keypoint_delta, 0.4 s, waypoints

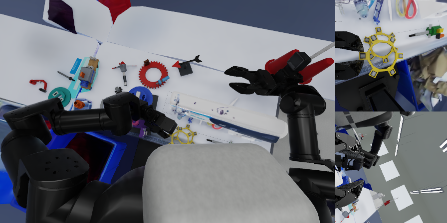R 210 523 225, -97 -25 1, -9 38 92, 53. L 10 796 58, 44 85 -31, -53 -3 -85, 18. Camera 863, 0 98 20, 100 0 0

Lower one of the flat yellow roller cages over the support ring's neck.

R500500500500498496500502504 L421387523467490469467492436
